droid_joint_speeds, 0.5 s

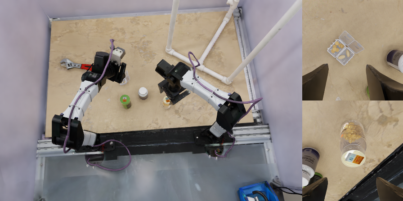R joints 43 94 80 -76 1 101, 194 -75 139, 0 -1 -100, -85 -53 1, 68. L joints -19 82 59 -26 13 6, 334 156 136, 52 -42 -74, -53 -84 11, 55. Camera -123 19 1215, 27 -1 -96, -6 -100 -1

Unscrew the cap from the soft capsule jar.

[0.00, 0.00, 0.00, 0.00, 0.00, 0.00, 0.22, 0.08, -0.18, -0.28, 0.38, 0.51, 0.38, 0.17]
